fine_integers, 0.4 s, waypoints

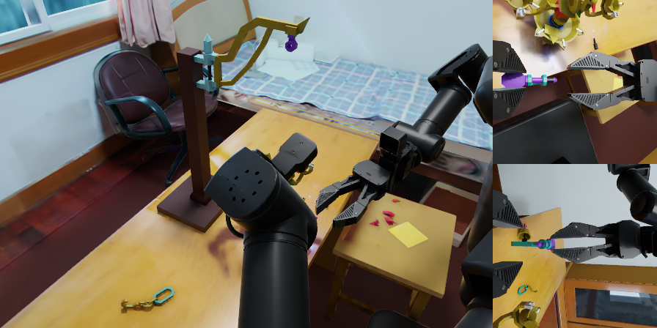R 305 29 191, 31 94 -17, 95 -31 1, 44. L 334 129 221, -8 -51 -85, -95 29 -8, 19. Camera 149 592 760, 43 -66 -61, -84 -55 0
30475,2861,19112,-15788,-11552,-13399,4409,33401,12918,22119,15869,-21887,5360,1895

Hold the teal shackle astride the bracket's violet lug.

30470,2851,18824,-15828,-11475,-13313,4416,33488,12818,22326,15830,-21926,5375,0
